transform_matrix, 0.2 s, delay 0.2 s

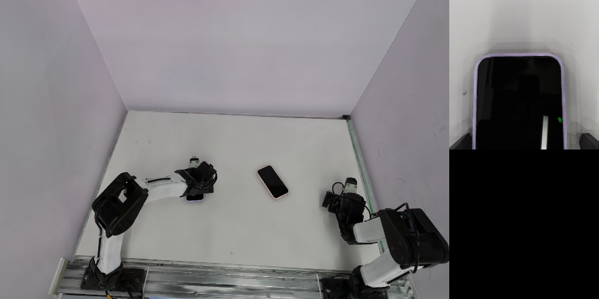R 337 -424 27, 79 -24 -56, 27 96 -4, 95. L 369 161 17, 49 6 -87, 11 -99 -1, 95. Camera -117 17 992, 56 3 -83, 5 -100 0
right matrix: -0.547 0.266 0.794 0.337 0.117 0.963 -0.242 -0.424 -0.829 -0.040 -0.558 0.027; gripper: 0.095
left matrix: 0.864 0.111 0.491 0.369 0.091 -0.994 0.064 0.161 0.495 -0.011 -0.869 0.017; gripper: 0.095

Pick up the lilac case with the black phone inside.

right matrix: -0.546 0.266 0.794 0.337 0.117 0.963 -0.242 -0.424 -0.829 -0.040 -0.557 0.027
left matrix: 0.866 0.104 0.489 0.370 0.085 -0.994 0.062 0.164 0.492 -0.013 -0.870 0.015
